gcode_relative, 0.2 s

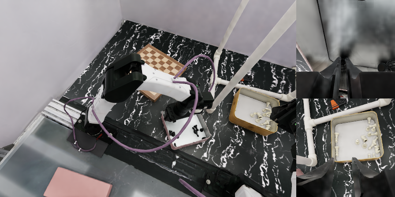R 269 -321 236, 90 -1 -43, -8 -98 -16, 30. L 185 21 20, 8 11 -99, -74 -66 -13, 8. Camera -120 -10 712, 45 20 -87, 42 -91 1

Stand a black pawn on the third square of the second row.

T1 G91 G1 X0.0 Y0.0 Z0.0 A0.0 B0.0 C0.0 S29.3
T2 G91 G1 X-1.1 Y-4.3 Z12.4 A0.0 B0.0 C0.0 S0.7
